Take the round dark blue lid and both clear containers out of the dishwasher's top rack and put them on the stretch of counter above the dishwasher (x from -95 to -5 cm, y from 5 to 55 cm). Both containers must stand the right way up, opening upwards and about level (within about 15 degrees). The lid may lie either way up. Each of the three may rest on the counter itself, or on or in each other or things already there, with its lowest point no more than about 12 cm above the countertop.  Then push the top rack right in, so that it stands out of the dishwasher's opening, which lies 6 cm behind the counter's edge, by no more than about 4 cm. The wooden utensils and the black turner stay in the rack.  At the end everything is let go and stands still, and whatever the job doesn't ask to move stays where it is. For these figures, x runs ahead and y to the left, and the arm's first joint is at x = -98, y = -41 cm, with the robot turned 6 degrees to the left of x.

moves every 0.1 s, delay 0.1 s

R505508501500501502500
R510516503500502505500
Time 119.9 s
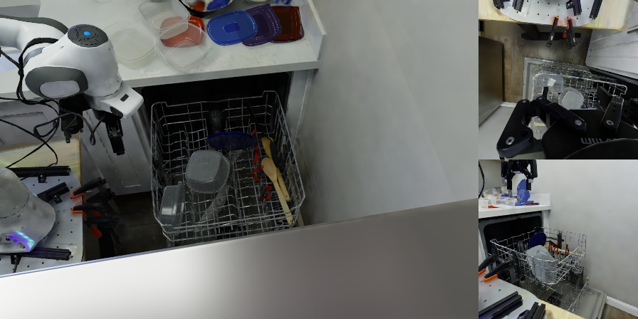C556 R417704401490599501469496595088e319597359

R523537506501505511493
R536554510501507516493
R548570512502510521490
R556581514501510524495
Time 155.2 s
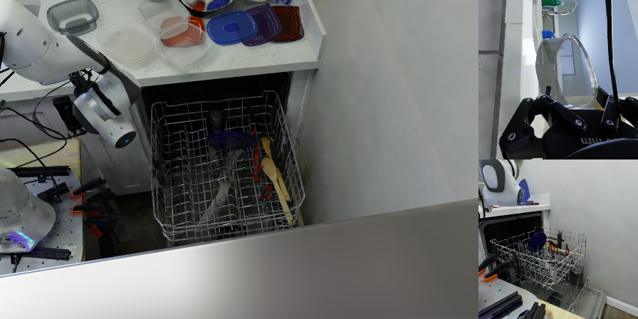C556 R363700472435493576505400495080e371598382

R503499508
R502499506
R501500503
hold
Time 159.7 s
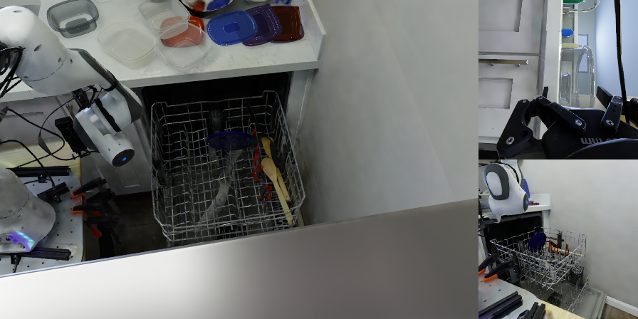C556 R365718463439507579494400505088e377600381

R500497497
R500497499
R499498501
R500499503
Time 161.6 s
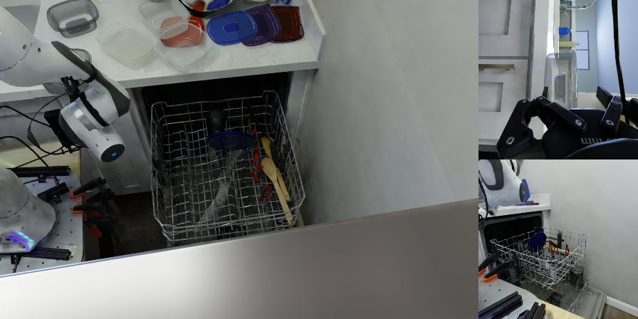C556 R363709462441508580496400507088e362595380

R483487528
R483491533
R485495536
R488496540
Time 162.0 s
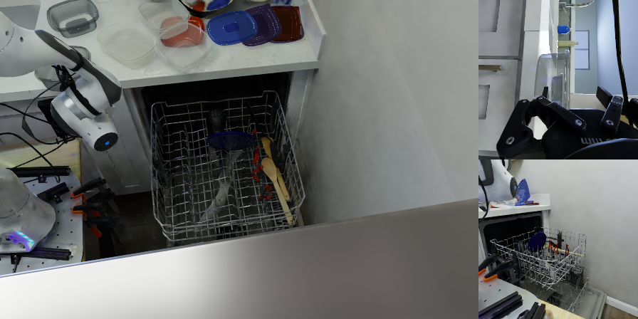C556 R359706470441509580495400507088e355594381

R489496542
R489497544
R490498541
R491499538
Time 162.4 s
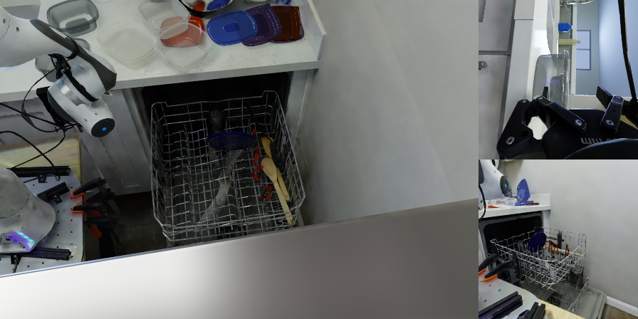C556 R355705480441510580494400508088e355594383

R494500530
R496500523
R498500516
R499500512
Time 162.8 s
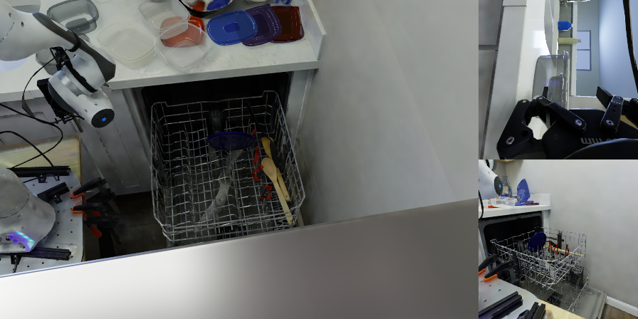C556 R353705487441510580494400508088e357595385

R499499509
R498499508
R498499507
R498499507
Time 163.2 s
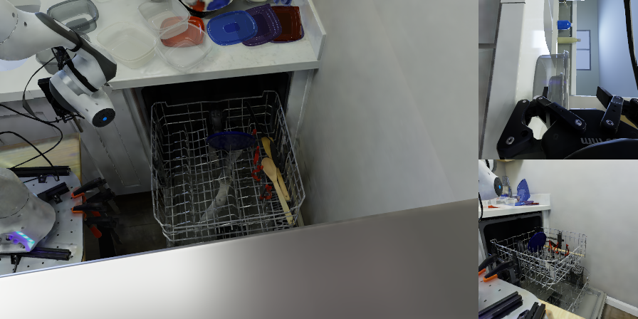C556 R353705488441509580495400508088e358596385

R498499506
R499499504
R501500502
hold
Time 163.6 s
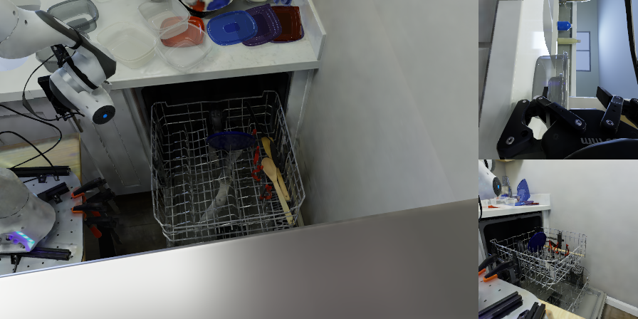C556 R352705489440509579494400507088e359596386

R502500499
R502500499
hold
hold
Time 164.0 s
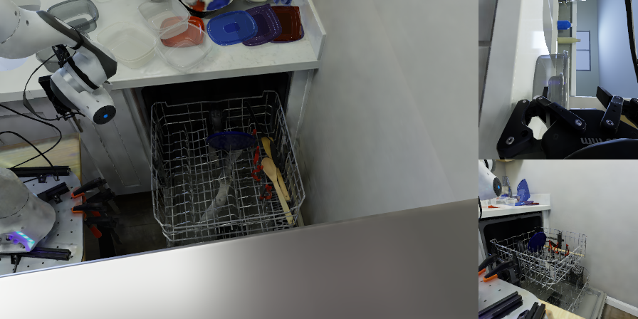C556 R353705490440509580495400507088e359596386

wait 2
R502497494
R506494490
R514487479
R520480468
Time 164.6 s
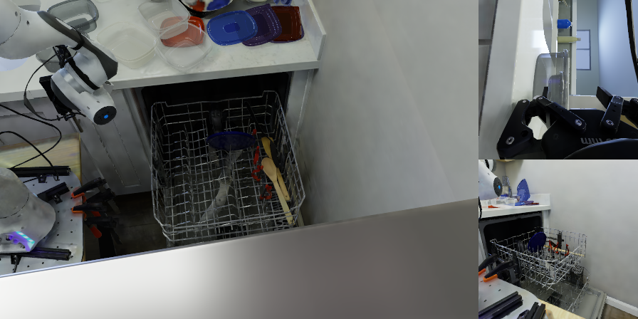C556 R354705489441509580495400508088e359596386

R531476457497500499500
R539476450493501497500
R553478441486503495500
R562480436481505493500
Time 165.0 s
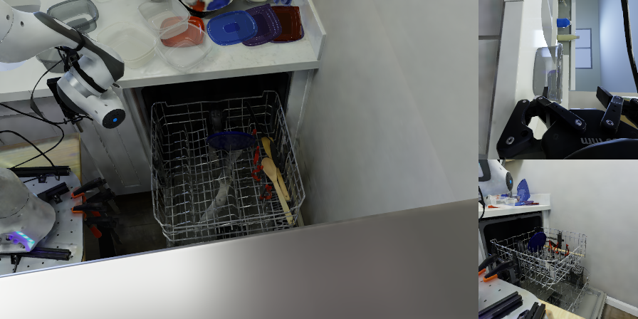C556 R366701481442512580495401511088e354594382

R570482433476506492500
R574484433473507491500
R575490440472508491500
R576496447472508491500
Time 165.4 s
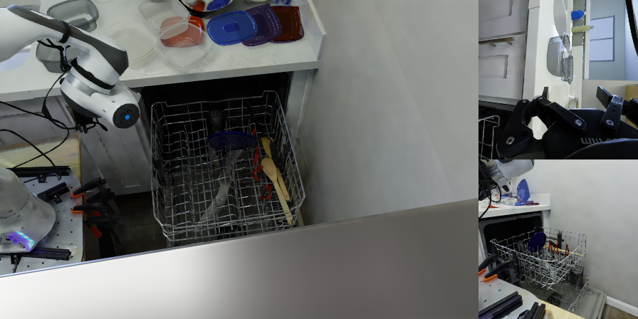C556 R388697463448534579489406533088e343593376

R575505455473508492500
R576511460474508492500
R578519467475508493490
R581525473476509493490
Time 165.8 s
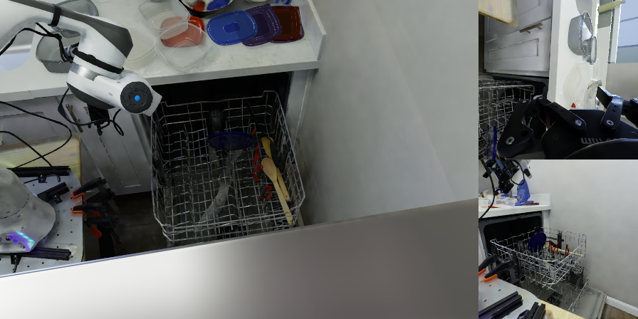C556 R412696451461559571485420558086e341593375

R583533480477509494486
R584539486478509494493
R585544491479508495487
R585547494480508495492
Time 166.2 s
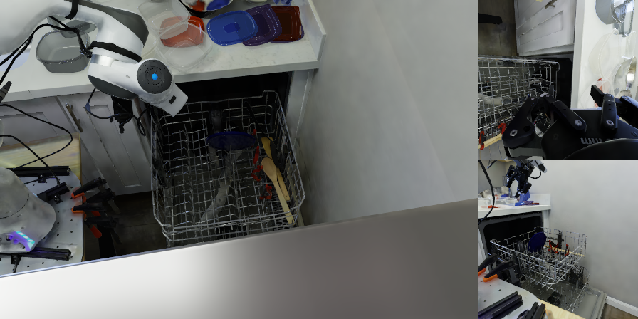C556 R436703444476578558486438577069e352593376

R582551499481508495488
R579554502483508496493
R571559509485507496493
R565563515487506497500
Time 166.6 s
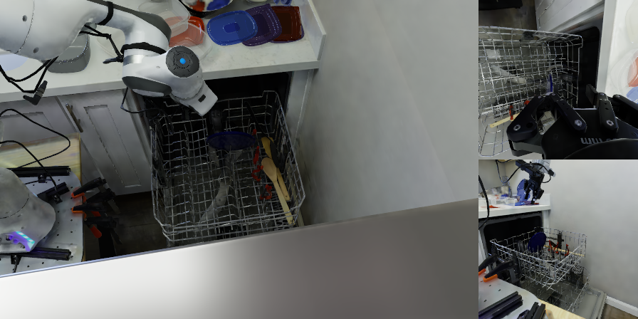C556 R460715443489590543491456589055e371598377

R556568521489505497500
R550572524491504498500
R544577527492503499500
R541581528493502499500
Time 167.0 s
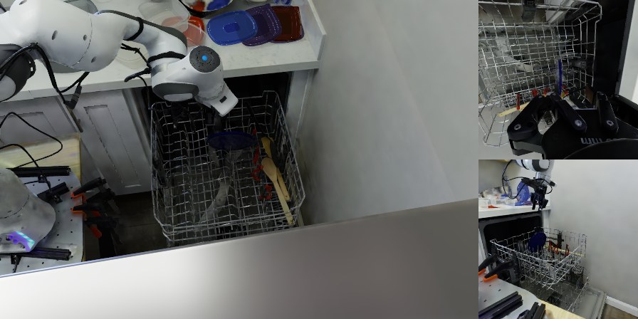C556 R476732450496594533495467594053e390608381

R537576526494502499500
R533571524495501499500
R526555516496501500500
R520541509496500500500
